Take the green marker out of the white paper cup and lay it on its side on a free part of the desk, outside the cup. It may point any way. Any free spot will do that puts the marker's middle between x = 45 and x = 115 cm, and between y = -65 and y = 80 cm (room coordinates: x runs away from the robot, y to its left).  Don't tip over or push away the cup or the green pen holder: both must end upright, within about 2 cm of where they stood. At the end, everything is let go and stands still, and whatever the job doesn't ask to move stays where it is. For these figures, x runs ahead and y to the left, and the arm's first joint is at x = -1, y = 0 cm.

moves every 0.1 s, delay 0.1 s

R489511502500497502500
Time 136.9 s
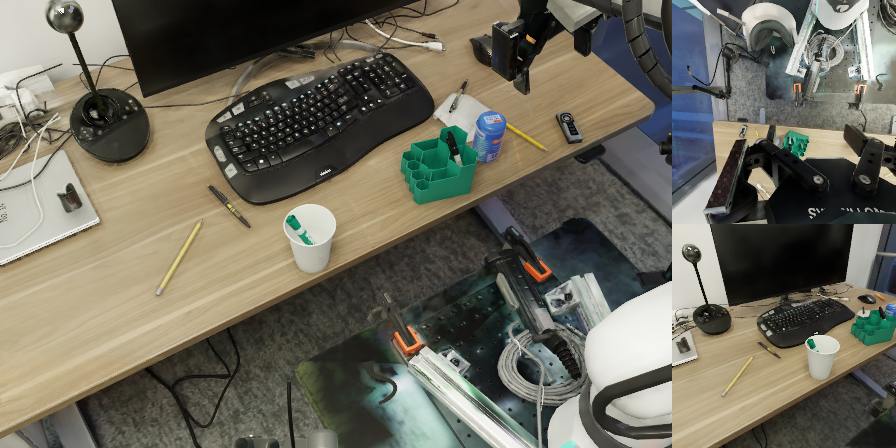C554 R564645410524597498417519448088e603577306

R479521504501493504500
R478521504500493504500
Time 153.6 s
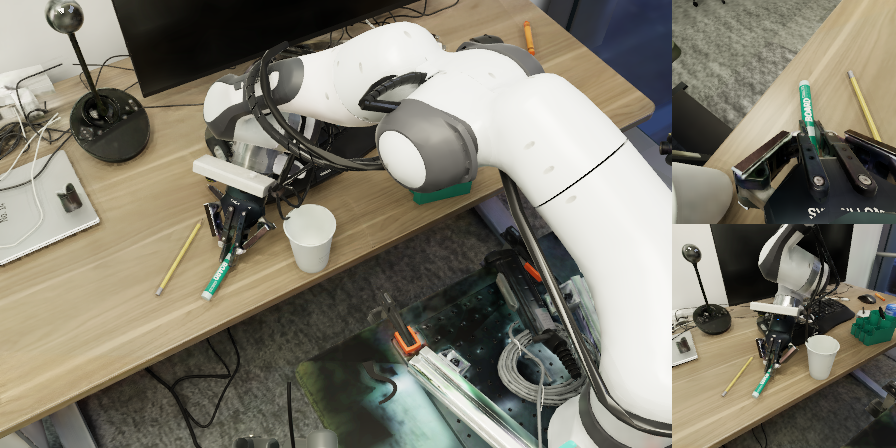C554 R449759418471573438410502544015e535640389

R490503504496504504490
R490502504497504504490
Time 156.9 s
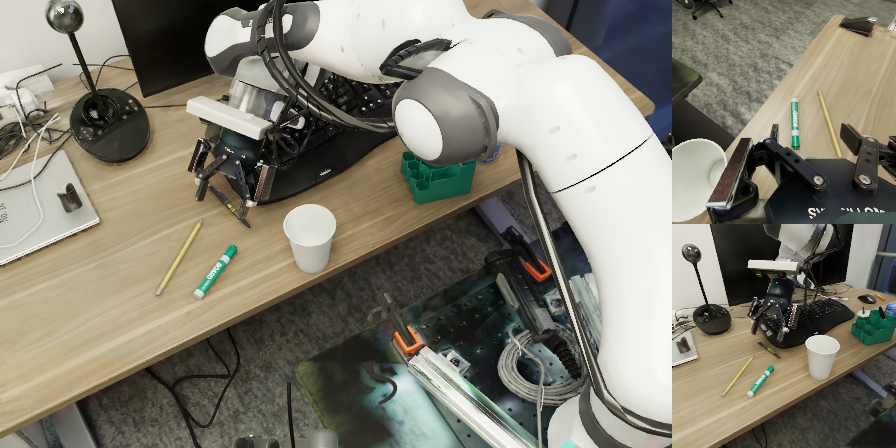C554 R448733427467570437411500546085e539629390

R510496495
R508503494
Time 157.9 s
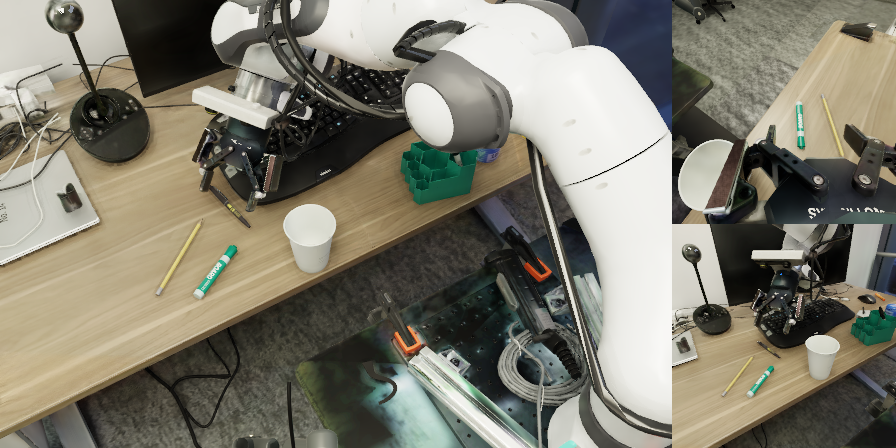C554 R451730427467569436411501546088e542625390

R499502501
hold
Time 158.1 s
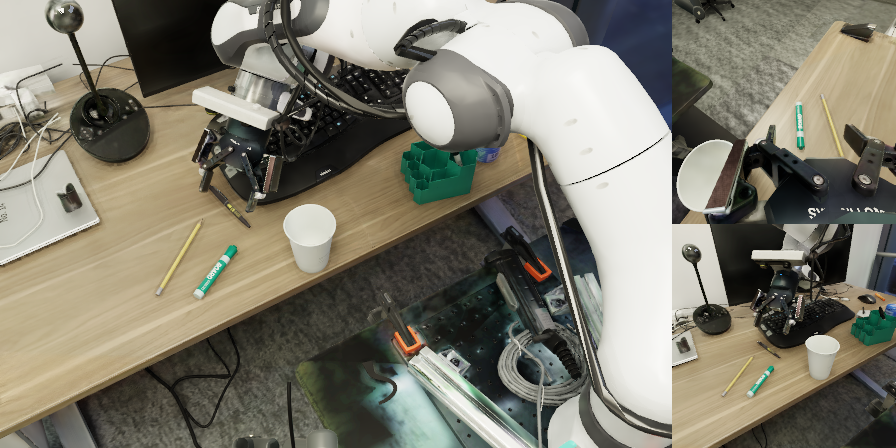C554 R450730426467569436411500546088e542625390

hold
hold
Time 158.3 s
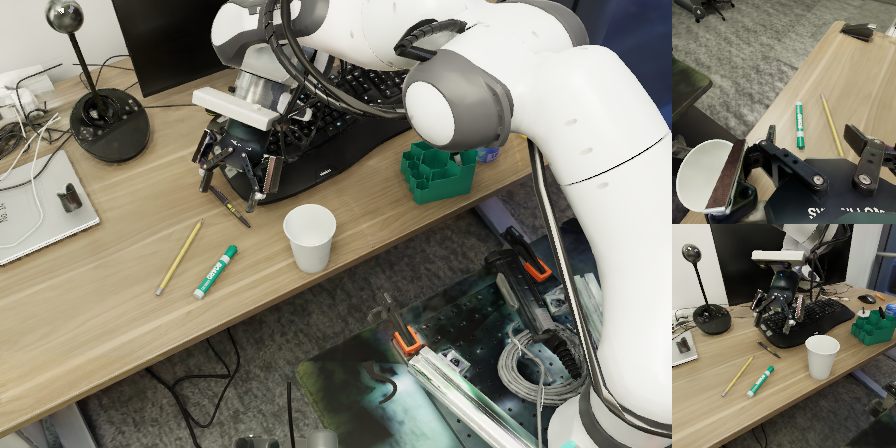C554 R450730426467569436411500546088e542625390

hold
hold
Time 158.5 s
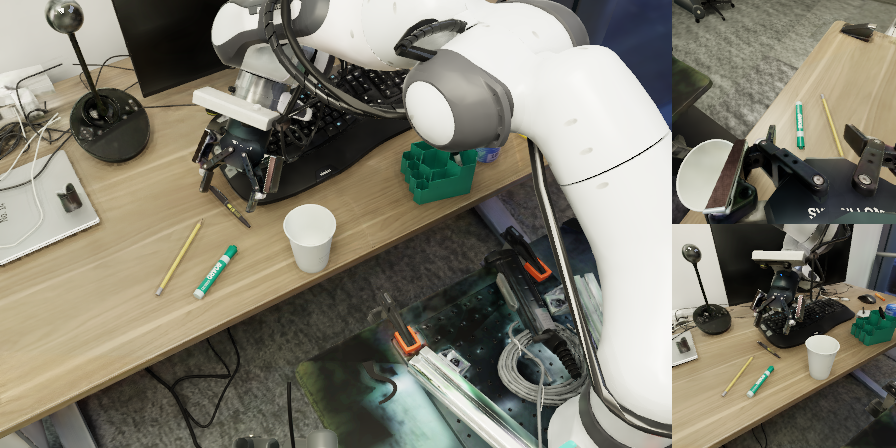C554 R451730426467569436411500546088e542625390

hold
hold
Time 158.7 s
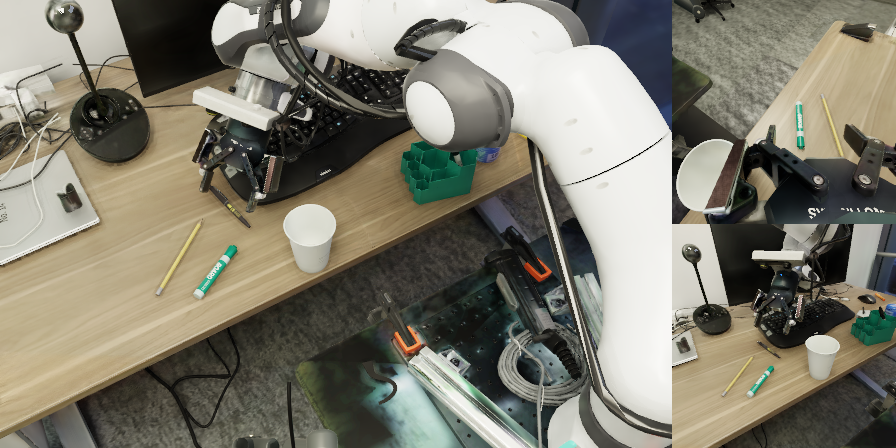C554 R451730426467569436411500546088e542625390

hold
hold
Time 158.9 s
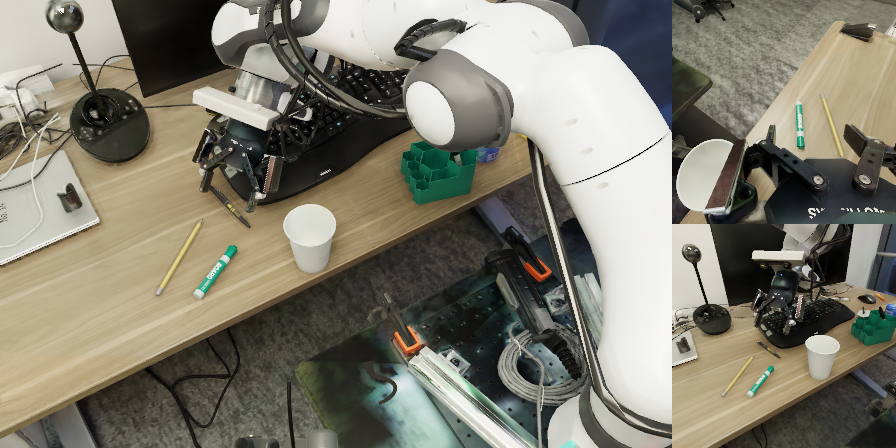C554 R451730426467569436411500546088e542625390

hold
hold
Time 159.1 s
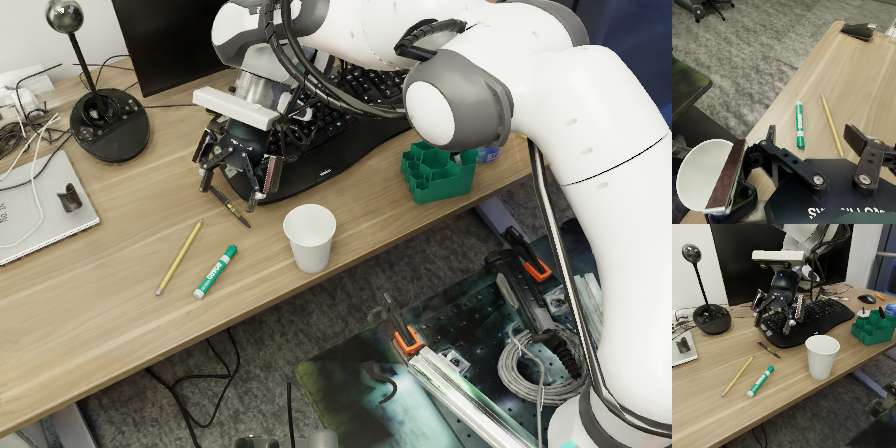C554 R451730426467569436411500546088e542625390

hold
hold
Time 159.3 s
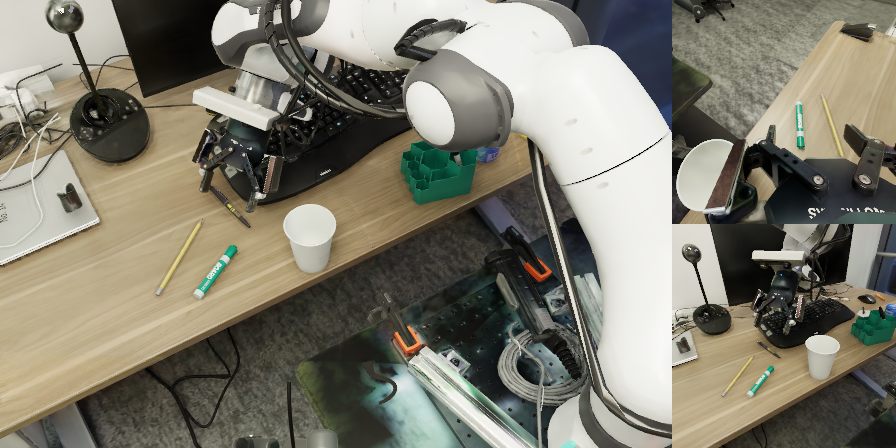C554 R451730426467569436411500546088e542625390

done
